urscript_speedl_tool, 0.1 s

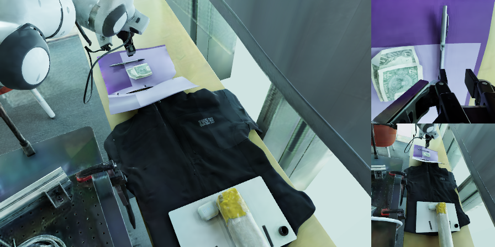R -220 783 921, -6 97 24, -38 -25 89, 31. Camera 862, 0 81 59, 100 0 0

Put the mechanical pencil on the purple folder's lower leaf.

speedl(in_tool([-0.004, -0.012, -0.143, 0.00, 0.00, 0.00]), a=5)
rq_move(102)
